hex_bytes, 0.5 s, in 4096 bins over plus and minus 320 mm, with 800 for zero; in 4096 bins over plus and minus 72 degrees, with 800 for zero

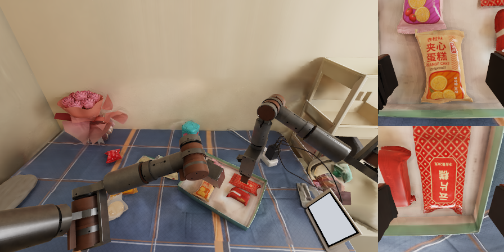R 240 563 475, 0 100 1, 57 -1 82, 71. L 71 556 441, 23 91 33, 82 0 -57, 71. Base. Camera 639, 1 58 82, 100 -1 0

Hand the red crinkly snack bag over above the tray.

8008008008008008000008258087B47F87FF80304C800800800
